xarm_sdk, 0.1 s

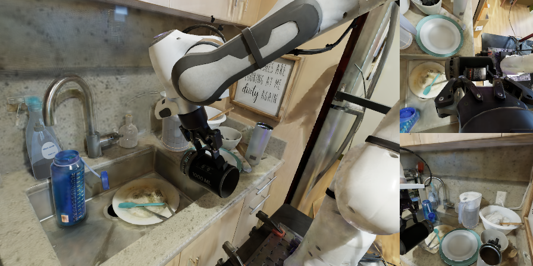R 372 52 363, -19 -43 -88, -98 1 21, 62. Camera 30 502 687, 59 -69 -42, -71 -69 13
arm.set_servo_cartesian([372.0, 51.8, 363.3, 166.7, -24.7, -84.9])
arm.set_gripper_position(599)

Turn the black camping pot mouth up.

arm.set_servo_cartesian([364.5, 40.4, 370.3, 155.1, -16.3, -53.5])
arm.set_gripper_position(208)
